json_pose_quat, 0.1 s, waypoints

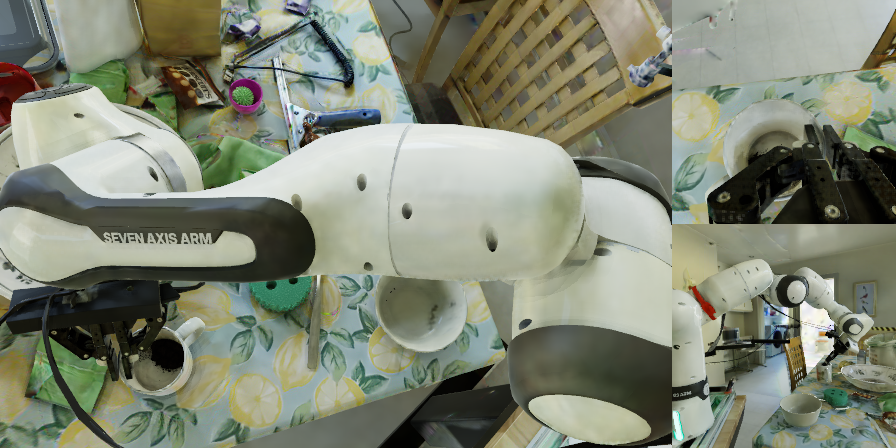R 555 427 102, -52 38 -77, 57 82 2, 9. Camera 404 355 795, 15 -35 -92, -68 -71 16
{"arm": {"position": [0.555, 0.427, 0.102], "rotation": [0.321, -0.281, -0.898, -0.109], "gripper": 0.009}}

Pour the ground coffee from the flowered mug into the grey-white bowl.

{"arm": {"position": [0.541, 0.417, 0.169], "rotation": [0.305, -0.237, -0.913, -0.129], "gripper": 0.000}}
